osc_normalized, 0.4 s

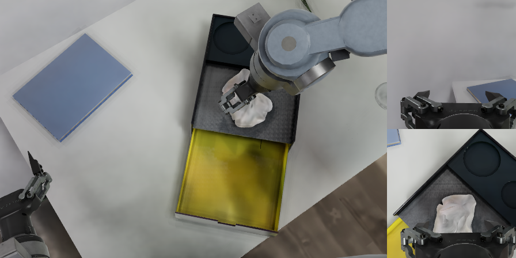R 403 -245 79, 21 -1 -98, 0 -100 1, 102. L 537 206 107, 95 -14 -28, -15 -99 2, 103. Camera 135 63 931, 30 -20 -93, -56 -83 0

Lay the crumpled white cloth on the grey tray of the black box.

[-0.187, 0.002, 0.330, 0.000, 0.000, 0.000, -1.00, 0.000, 0.000, 0.000, 0.000, 0.000, 0.000, -1.00]
